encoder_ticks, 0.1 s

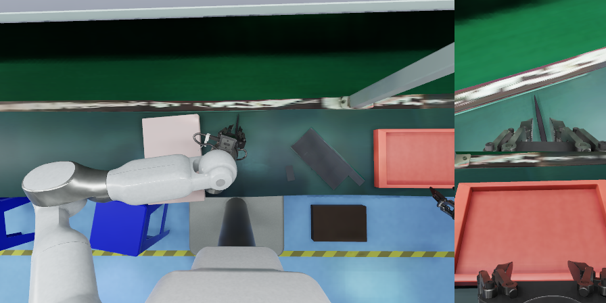R joints -144 42 84 87 53 -14 -35, 183 -679 88, 57 0 -82, 0 -100 0, 74. L joints 12 -57 64 -108 -99 16 -67, 403 -5 49, 52 -17 -84, -30 -95 0, 24. Camera 296 0 849, 2 4 -100, -1 -100 -4
409,2531,3002,3042,2652,1894,1653,74,2188,1397,2777,814,925,2231,1284,24

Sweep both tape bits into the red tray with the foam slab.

409,2531,3002,3042,2652,1894,1653,73,2188,1400,2777,810,926,2230,1283,25
